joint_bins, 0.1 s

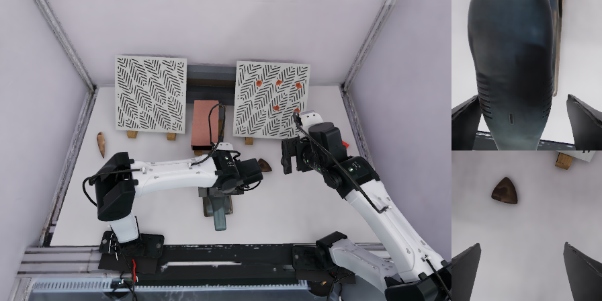R joints 28 56 56 -42 6 6, 250 -189 221, 71 26 -66, 35 -94 0, 79. L joints -67 100 78 -66 -29 -74, 175 40 113, 47 16 -87, 18 -98 -9, 81. Camera -173 -6 928, 51 4 -86, 8 -100 0

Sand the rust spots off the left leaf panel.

128 128 128 128 128 128 254 130 123 129 125 127 131 255
